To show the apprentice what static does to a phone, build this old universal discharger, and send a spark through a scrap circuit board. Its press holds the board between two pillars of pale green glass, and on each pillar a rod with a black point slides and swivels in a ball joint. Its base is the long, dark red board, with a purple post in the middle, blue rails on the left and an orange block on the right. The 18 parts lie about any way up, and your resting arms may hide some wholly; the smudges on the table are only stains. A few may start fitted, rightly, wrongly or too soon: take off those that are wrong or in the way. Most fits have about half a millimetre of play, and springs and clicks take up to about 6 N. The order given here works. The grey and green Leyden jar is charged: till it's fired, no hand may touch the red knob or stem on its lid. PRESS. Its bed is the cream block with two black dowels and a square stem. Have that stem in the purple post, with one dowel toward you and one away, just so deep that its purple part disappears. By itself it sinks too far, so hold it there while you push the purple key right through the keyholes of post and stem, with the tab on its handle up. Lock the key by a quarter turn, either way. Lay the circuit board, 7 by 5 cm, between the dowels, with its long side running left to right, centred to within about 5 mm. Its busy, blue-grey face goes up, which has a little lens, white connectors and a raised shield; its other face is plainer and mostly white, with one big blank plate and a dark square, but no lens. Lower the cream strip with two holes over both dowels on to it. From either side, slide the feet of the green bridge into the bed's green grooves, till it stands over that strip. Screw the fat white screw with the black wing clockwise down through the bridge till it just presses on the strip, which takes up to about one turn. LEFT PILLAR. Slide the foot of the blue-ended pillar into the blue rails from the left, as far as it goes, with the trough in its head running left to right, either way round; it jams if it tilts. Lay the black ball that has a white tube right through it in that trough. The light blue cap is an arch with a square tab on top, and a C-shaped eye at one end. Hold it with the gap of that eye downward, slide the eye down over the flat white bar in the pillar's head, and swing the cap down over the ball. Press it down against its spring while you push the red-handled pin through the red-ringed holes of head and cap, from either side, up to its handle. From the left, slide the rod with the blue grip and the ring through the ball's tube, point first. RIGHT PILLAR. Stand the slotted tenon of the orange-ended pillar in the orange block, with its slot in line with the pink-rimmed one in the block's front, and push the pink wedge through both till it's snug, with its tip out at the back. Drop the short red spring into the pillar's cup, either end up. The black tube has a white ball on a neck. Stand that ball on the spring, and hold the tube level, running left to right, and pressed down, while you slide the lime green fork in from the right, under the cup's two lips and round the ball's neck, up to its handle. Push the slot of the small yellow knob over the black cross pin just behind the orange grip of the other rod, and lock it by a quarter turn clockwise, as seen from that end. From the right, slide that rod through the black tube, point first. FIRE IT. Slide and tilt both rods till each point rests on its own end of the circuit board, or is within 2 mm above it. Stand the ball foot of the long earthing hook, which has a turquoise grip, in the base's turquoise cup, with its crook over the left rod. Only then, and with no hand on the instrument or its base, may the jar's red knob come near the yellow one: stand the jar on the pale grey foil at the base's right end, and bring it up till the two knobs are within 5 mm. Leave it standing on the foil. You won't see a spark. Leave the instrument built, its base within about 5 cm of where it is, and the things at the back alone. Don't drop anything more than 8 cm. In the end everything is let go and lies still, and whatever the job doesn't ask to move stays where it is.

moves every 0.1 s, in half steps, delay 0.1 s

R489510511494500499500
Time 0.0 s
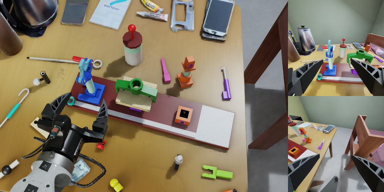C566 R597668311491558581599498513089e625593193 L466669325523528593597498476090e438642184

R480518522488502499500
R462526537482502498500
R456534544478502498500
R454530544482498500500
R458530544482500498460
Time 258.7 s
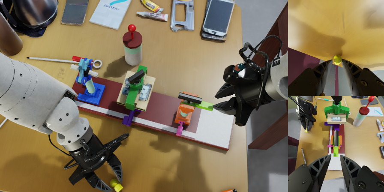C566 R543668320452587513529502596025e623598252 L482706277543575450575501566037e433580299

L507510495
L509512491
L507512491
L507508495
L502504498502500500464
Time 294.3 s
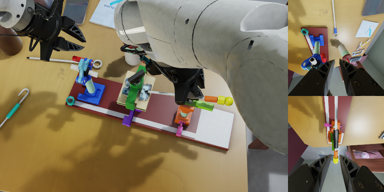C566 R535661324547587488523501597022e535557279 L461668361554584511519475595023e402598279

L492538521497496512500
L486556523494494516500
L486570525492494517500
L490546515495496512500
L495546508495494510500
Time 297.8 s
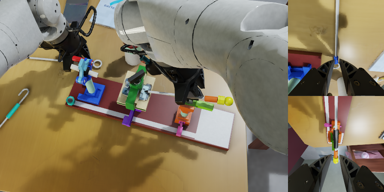C566 R535661324547587488523501597022e535557279 L458706370529596507509490599023e427610295

L504514498
L504510496500500498478
L502506496500500498478
L500504496498500500488
L500504496498500500489
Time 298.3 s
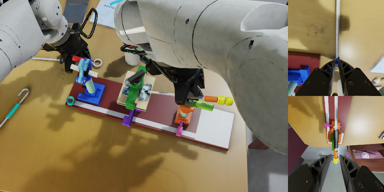C566 R535661324547587488523501597022e535557279 L459707371529595507509490599013e428611295

L500504496500500500489
L500504496
L500504496
L500504496
L500502496
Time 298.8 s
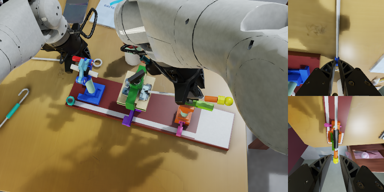C566 R535661324547587488523501597022e535557279 L459707371530595507509490599013e428611295

L500502496
L500504498
hold
hold
hold
hold
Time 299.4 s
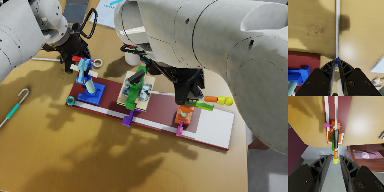C566 R535661324547587488523501597022e535557279 L459707370530595507509490599013e427611295

L500490498
L498478498
L492454499499494492490
L486438503500486484490
L476434504498478478490
L474436501499474472490
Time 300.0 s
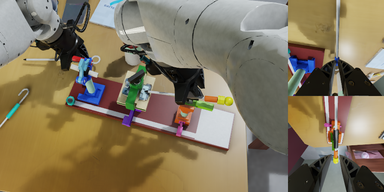C566 R535661324547587488523501597022e535557279 L458700369537593507502492600013e421608292

L470442503499472470490
L468448501497472472490
L468454497495474471490
L470454495497474472490
L468458495497474472490
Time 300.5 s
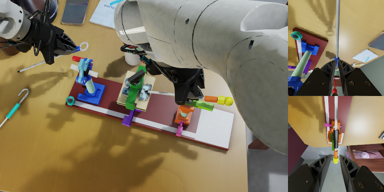C566 R535661324547587488523501597022e535557279 L452686369557580515477498597013e409606284

L468460497497474470490
L468464497497472472490
L469466493497472472490
L469468493497474472490
L466472495495474471490
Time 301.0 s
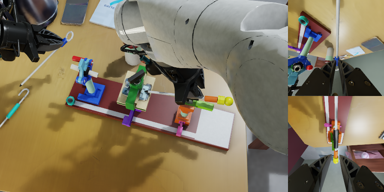C566 R535661324547587488523501597022e535557279 L445676368572563529456510589013e401607275

L468474495495474471490
L466476495495474471490
L467478493495474471490
L467480493497474472490
L469484493497474472490
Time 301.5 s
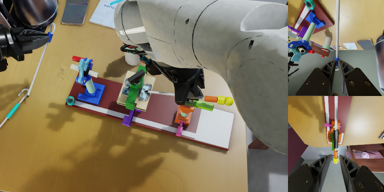C566 R535661324547587488523501597022e535557279 L438668367578544544442528576013e395607266

L469486493495474471490
L469488493495474471490
L469488493495474471490
L469490491495474473490
L469490491495474473490
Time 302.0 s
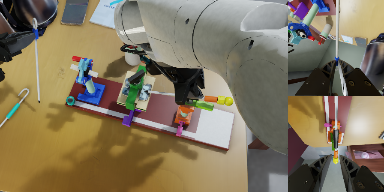C566 R535661324547587488523501597022e535557279 L430664367575524561436547560013e392608258

L469492491495474471490
L471494491495476471490
L473496491495476471490
L471496493495474471490
L471498491495474471490
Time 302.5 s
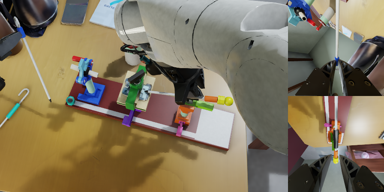C566 R535661324547587488523501597022e535557279 L423661365563508577439566543013e389606253

L473498491495476471490
L475498492495476471490
L475498494495476471490
L475500492495476471490
L475500494497476472490
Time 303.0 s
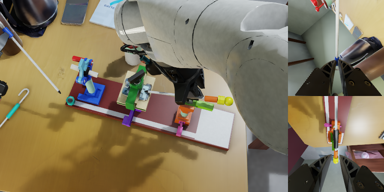C566 R535661324547587488523501597022e535557279 L415660364544497590451583527013e388606249

L477500492497476472490
L476498494495476469490
L478498494495476471490
L480496494496480476490
L488498495498486482490
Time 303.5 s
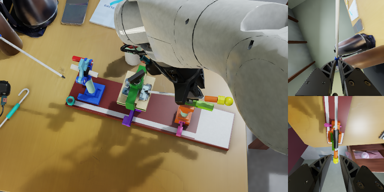C566 R535661324547587488523501597022e535557279 L408660363520492598469594514013e387605247

L488498497500486484490
L488496497498484480490
L492498497498486482490
L502498496499492488490
L509498495501494492490
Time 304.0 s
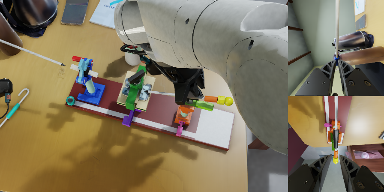C566 R535661324547587488523501597022e535557279 L404660362506492599483598509013e387605247

L508498497
L508498501
L502496502
L502496502
L502496502
L502496502
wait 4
L504500496
L511502493
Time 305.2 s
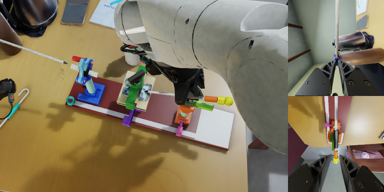C566 R535661324547587488523501597022e535557279 L406660361504491600485598509013e387605247

L509504493
L507506493
L507508493
L513508493
L515508493
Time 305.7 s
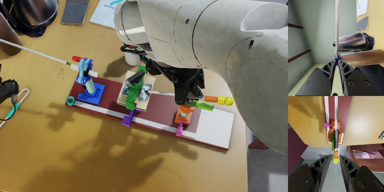C566 R535661324547587488523501597022e535557279 L408660361503491599485598510013e387605247

L513508493
L513508493
L517510492
L519510492500502498490
L523512490499502494490
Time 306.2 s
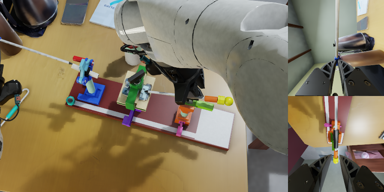C566 R535661324547587488523501597022e535557279 L409659360502490599484598511013e388606247

L500500500500500500490
L500500500500500500490
hold
hold
hold
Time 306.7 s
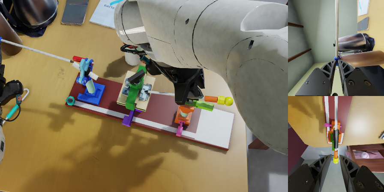C566 R535661324547587488523501597022e535557279 L409660360502490599486598511013e388606247

hold
L500500502
L497498506500502500490
L496494516500508504490
L497488526501514508490
L497484534501516510490
L499482536501516510490
L498486524501510506490
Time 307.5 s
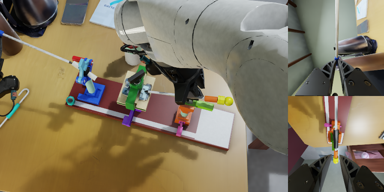C566 R535661324547587488523501597022e535557279 L410658365513491599482598512013e388606248

L498488520502508504490
L502490522501510506490
L498488524501510506490
L496490516502506502490
L497492512502504502490
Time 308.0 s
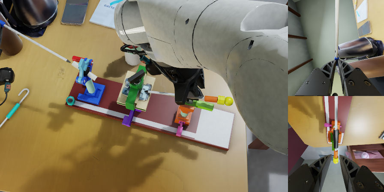C566 R535661324547587488523501597022e535557279 L411656370523491597480597514013e388606249

L501492512502506504490
L499492512
L502496504
L508502497
L511502495
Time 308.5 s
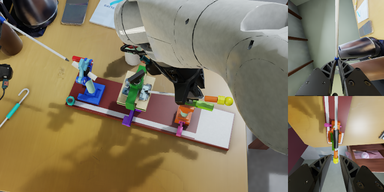C566 R535661324547587488523501597022e535557279 L411655372526491596478596515013e389607250

L506502497
L500504498
L498504498
L498504498
L498504498
L496502498
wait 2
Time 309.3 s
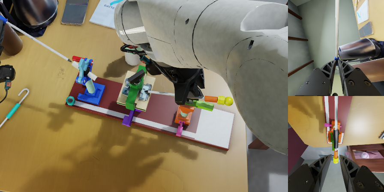C566 R535661324547587488523501597022e535557279 L413655371526490596479596515013e389607250

hold
L504500504498504502490
L507498509498506502490
L503496510
L507494511500504502490
L511496511498506502490
L505494511
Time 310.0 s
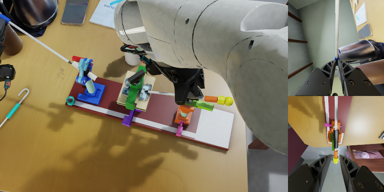C566 R535661324547587488523501597022e535557279 L414656372530493595477596514013e389607251

L506494505
L508496501
L512498497
L513502495
L511502495
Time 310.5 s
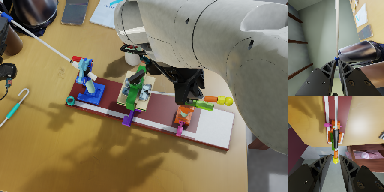C566 R535661324547587488523501597022e535557279 L416655373530493595477596515013e389607251

L513506493498502500490
L513506493
L509504493
L511504493
L513504493
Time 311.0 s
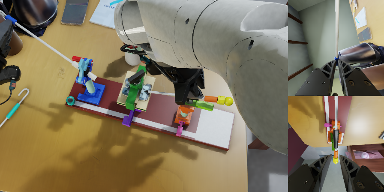C566 R535661324547587488523501597022e535557279 L418656371531493595477596514013e389607250

L511504493
L511504493
L511504493
L511504493
L511504493
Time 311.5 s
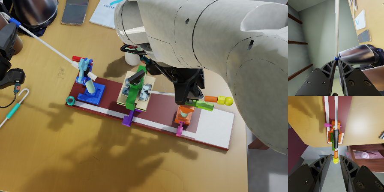C566 R535661324547587488523501597022e535557279 L421657370531493595477596514013e389607250

L513504493
L511504493
L511504493
L511504493
L511504493
